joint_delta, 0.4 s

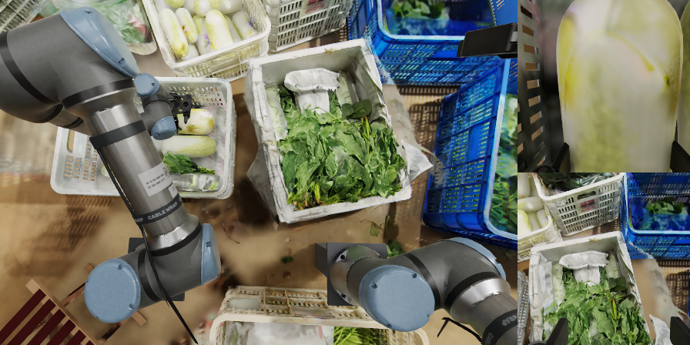R joints -72 -54 -112 -77 83 15, 382 -324 792, 47 2 -88, 2 -100 -1, 87. L joints -68 -153 -112 -5 88 114, 534 334 79, 2 -4 -100, -100 3 -2, 84. Camera 150 -14 1129, 16 2 -99, 2 -100 -1

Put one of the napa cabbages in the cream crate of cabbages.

R500500500500500500501 L501528483490500501467
